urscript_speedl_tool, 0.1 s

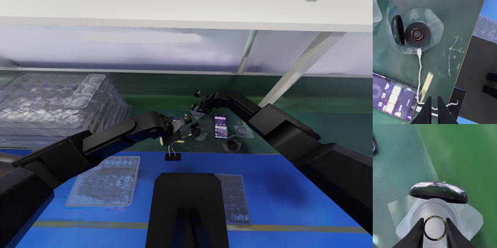R 85 528 407, -53 82 23, 39 -1 92, 23. L -28 437 189, 43 89 16, 32 1 -95, 6. Base. Camera 569, 1 87 49, 100 -1 0

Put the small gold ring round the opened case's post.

speedl(in_tool([0.008, -0.005, 0.004, 0.02, 0.02, 0.00]), a=5) # right
rq_move(207) # right
speedl(in_tool([0.000, 0.000, 0.000, 0.00, 0.00, 0.00]), a=5) # left
rq_move(238) # left
set_base([0.000, 0.000, 0.00])
